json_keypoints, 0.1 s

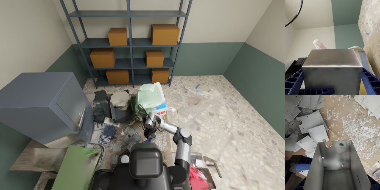R 371 -107 217, 0 0 -100, 53 -85 0, 65. L 331 -106 208, 53 -85 0, 7 4 -100, 90. Camera -60 0 1253, 69 -4 -72, -5 -100 1
{"right": {"points": [370.6, -107.8, 337.0, 348.1, -71.3, 217.1, 393.3, -143.4, 216.8]}, "left": {"points": [267.1, -4.5, 207.5, 334.5, -103.9, 152.8, 326.6, -108.7, 262.5]}}

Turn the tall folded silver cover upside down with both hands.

{"right": {"points": [370.7, -107.7, 337.0, 348.6, -71.9, 217.2, 392.7, -142.5, 216.9]}, "left": {"points": [264.4, -4.9, 203.9, 328.8, -106.1, 156.1, 326.9, -107.4, 251.4]}}
